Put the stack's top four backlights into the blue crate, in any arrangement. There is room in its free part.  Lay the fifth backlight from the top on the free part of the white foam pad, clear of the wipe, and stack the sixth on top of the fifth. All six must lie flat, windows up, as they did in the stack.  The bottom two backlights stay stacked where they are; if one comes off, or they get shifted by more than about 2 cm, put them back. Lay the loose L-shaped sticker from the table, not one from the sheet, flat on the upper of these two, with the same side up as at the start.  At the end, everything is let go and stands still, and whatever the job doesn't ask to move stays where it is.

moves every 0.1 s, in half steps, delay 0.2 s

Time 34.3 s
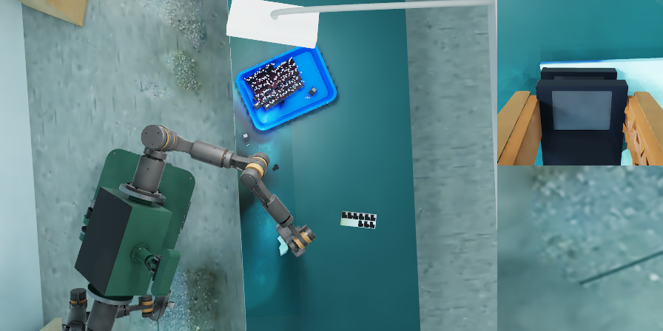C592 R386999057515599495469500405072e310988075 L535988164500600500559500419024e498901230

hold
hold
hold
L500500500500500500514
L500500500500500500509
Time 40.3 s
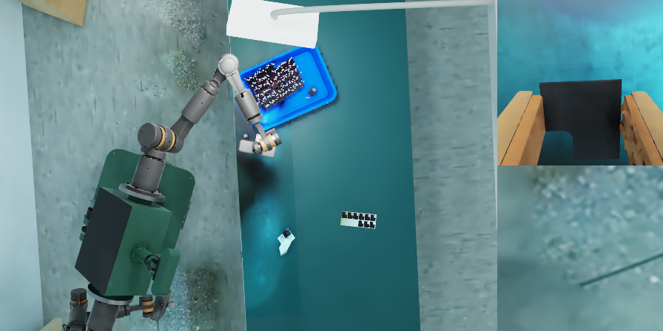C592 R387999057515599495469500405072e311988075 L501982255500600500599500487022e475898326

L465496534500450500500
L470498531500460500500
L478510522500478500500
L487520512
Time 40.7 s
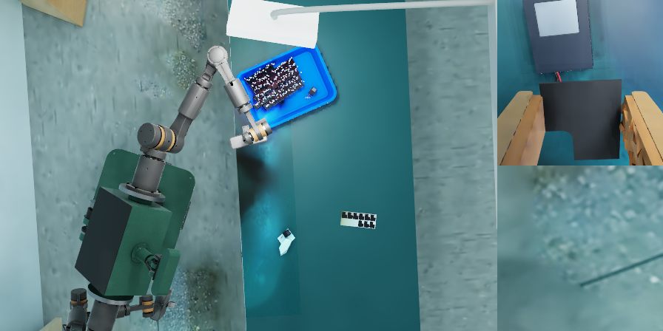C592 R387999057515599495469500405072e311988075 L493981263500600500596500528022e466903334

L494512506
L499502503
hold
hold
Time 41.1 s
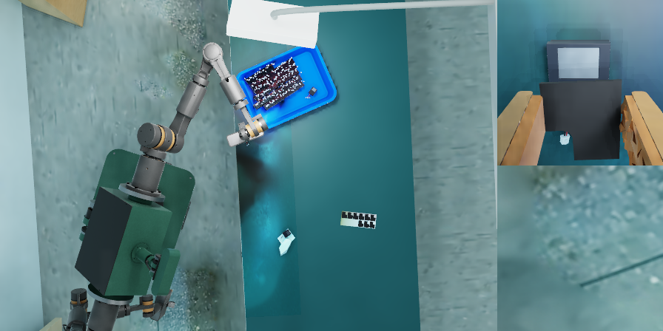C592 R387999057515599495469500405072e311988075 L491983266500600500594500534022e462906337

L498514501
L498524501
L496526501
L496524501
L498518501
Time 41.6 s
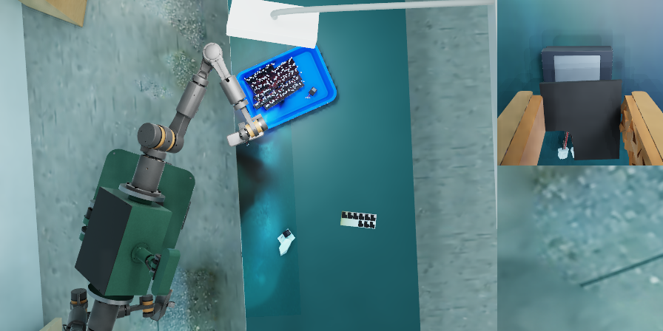C592 R387999057515599495469500405072e311988075 L491986266500600500594499534022e462907337

L498512501
L498506501
hold
hold
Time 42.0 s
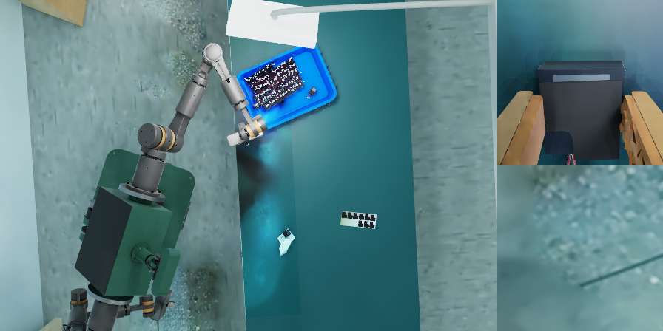C592 R387999057515599495469500405072e311988075 L490989266500600500594500534022e462907337

hold
L500500500500498500513
L500500500500498500513
L500502500500500500506
hold
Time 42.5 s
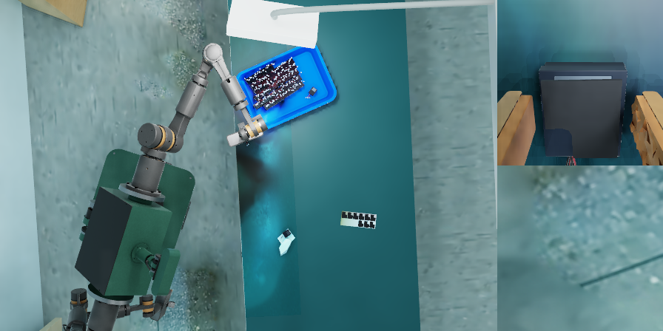C592 R387999057515599495469500405072e311988075 L490989266500600500594500534032e462907337

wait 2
L500486500
L500470500
L502452499499500498506
L502440499499500498506
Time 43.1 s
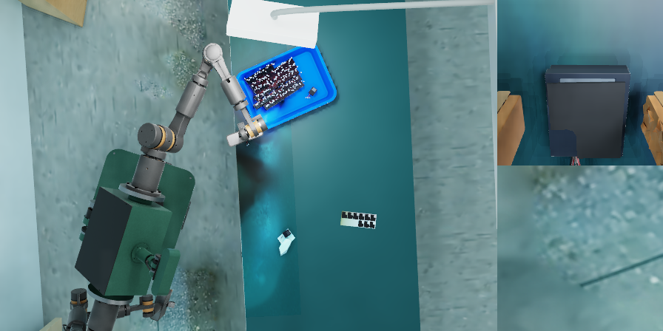C592 R387999057515599495469500405072e311988075 L490988266500600501594500535035e462907337

L504450499
L504466499
L502484499
hold
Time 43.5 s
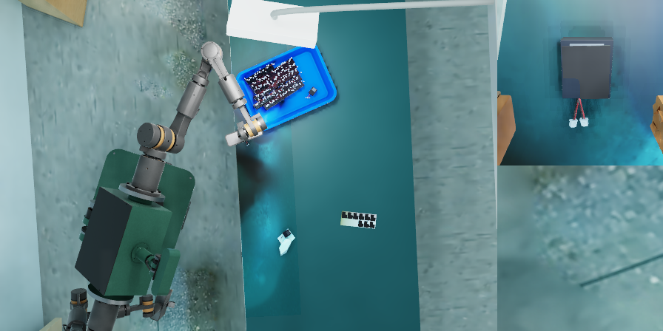C592 R387999057515599495469500405072e311988075 L490977266500600500594500534040e461905338

hold
hold
hold
hold
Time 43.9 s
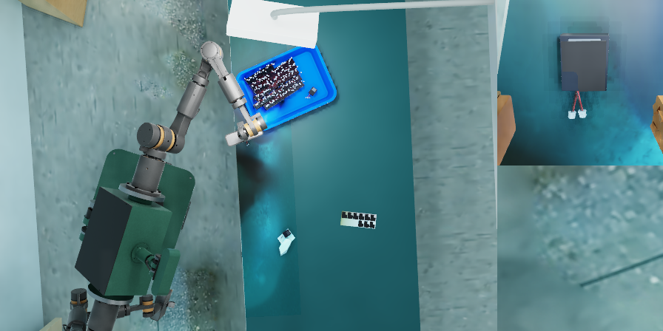C592 R387999057515599495469500405072e311988075 L490976266500600500594500535040e461905338

hold
hold
hold
hold
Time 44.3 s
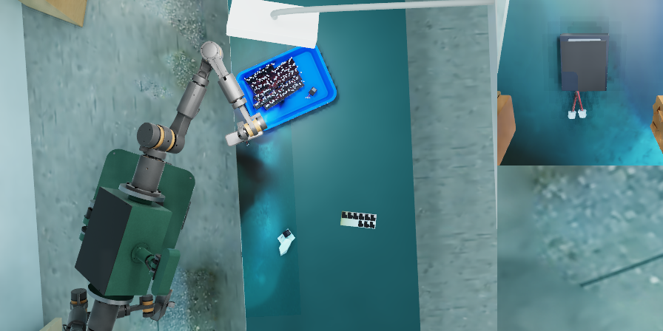C592 R387999057515599495469500405072e311988075 L490976266500600500594500535040e461905338

hold
hold
hold
hold
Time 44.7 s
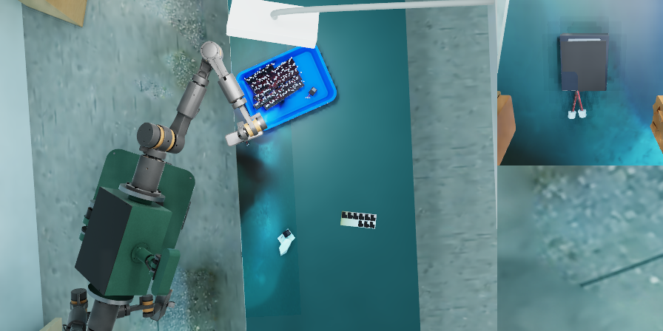C592 R387999057515599495469500405072e311988075 L490976266500600500594500535040e461905338

done
